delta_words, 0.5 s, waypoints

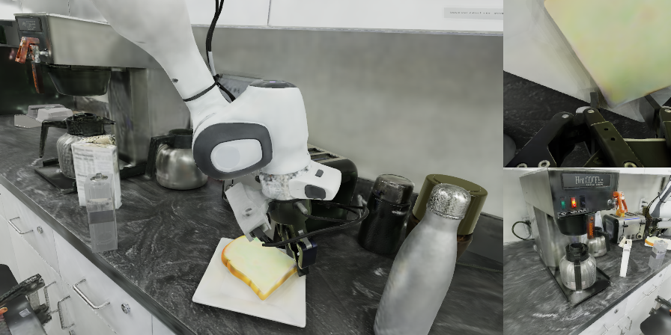R 126 353 446, 26 96 7, -29 1 96, 45. Camera 382, 4 35 94, 99 -10 0

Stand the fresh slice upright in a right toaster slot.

R left 35 down 2 away 12 ccw 10 close 1
